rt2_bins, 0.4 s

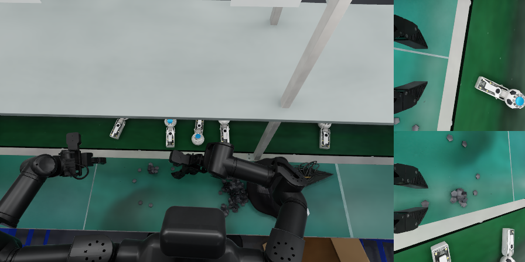R 377 104 53, 5 54 -84, 99 -10 0, 38. L 377 474 103, 25 5 -97, 17 -98 0, 66. Camera 38 -19 1224, 42 2 -91, 5 -100 0

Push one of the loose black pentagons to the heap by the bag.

0 138 142 116 136 127 131 166 128 128 128 128 128 128 99
